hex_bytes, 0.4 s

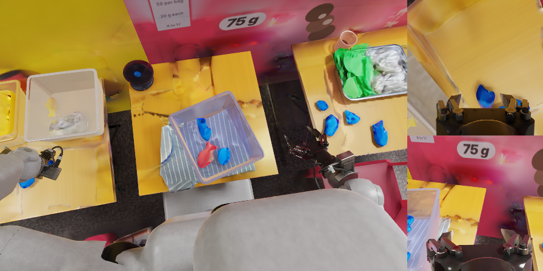R 329 867 219, -31 59 75, 92 -1 39, 88. L -629 1031 127, -30 95 12, -35 1 -94, 72. Camera 1129, 0 97 23, 100 0 0

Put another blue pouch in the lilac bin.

8008008008008008000006E586B96E8267CD8B02C4
